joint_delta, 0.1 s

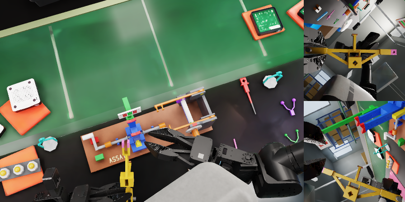R joints -65 -66 130 -133 125 40 23, 300 -8 278, 60 80 -9, -70 57 42, 29. L joints 7 56 -36 -97 65 5 -78, 190 97 189, -14 -97 20, -68 25 69, 14. Camera 153 38 1142, 28 -9 -96, -32 -95 0

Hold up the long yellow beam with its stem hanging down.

R459489509475394479383501 L500500500500500500500486
